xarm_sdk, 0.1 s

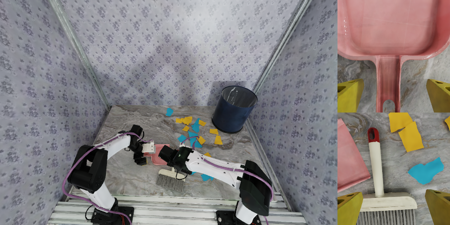R 226 -30 93, 35 -6 -93, -29 -96 -5, 78. L 298 185 31, 2 -33 -95, -99 -13 2, 78. Camera -65 9 831, 68 4 -73, 4 -100 -2
right.set_servo_cartesian([226.5, -30.1, 92.6, -177.2, -20.7, -18.1])
right.set_gripper_position(713)
left.set_servo_cartesian([298.1, 185.1, 30.6, 178.5, -19.0, -82.0])
left.set_gripper_position(709)

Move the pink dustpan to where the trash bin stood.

right.set_servo_cartesian([221.5, -34.9, 89.9, -180.7, -19.6, -14.4])
right.set_gripper_position(721)
left.set_servo_cartesian([297.6, 185.4, 31.6, 178.2, -19.1, -81.9])
left.set_gripper_position(722)
